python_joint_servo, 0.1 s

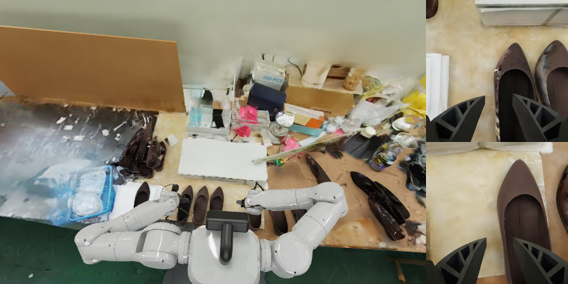R joints -5 -43 -40 -123 142 -10 -59, 284 -148 97, 21 -3 -98, -13 -99 0, 34. L joints 98 -18 -58 -131 -101 28 56, 297 254 117, 39 -1 -92, -3 -100 0, 43. Camera -88 36 1347, 53 3 -84, 8 -100 1
right.servo_j([-0.082, -0.759, -0.699, -2.146, 2.483, -0.168, -1.029])
right.gripper.move(0.034)
left.servo_j([1.713, -0.306, -1.019, -2.286, -1.762, 0.493, 0.971])
left.gripper.move(0.043)

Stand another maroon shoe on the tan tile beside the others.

right.servo_j([-0.083, -0.758, -0.703, -2.146, 2.480, -0.165, -1.026])
left.servo_j([1.714, -0.303, -1.020, -2.287, -1.760, 0.492, 0.969])
left.gripper.move(0.044)
